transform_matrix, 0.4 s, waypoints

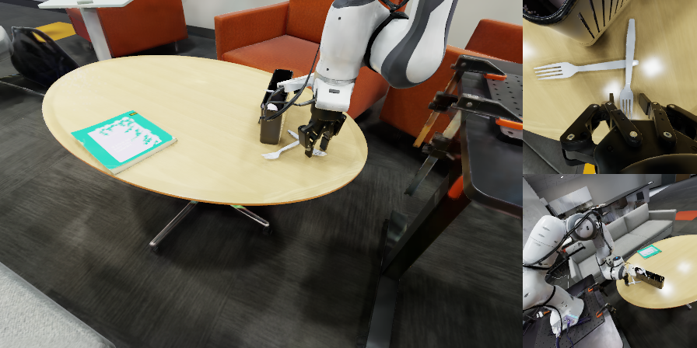R 459 66 16, 4 -3 -100, -50 -87 0, 49. Camera 354 616 443, 31 -65 -70, -89 -45 2
matrix: 0.865 -0.501 0.044 0.459 -0.500 -0.866 -0.030 0.066 0.053 0.004 -0.999 0.016; gripper: 0.049

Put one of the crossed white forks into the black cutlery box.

matrix: 0.861 -0.507 0.045 0.460 -0.506 -0.862 -0.031 0.066 0.055 0.004 -0.998 0.005
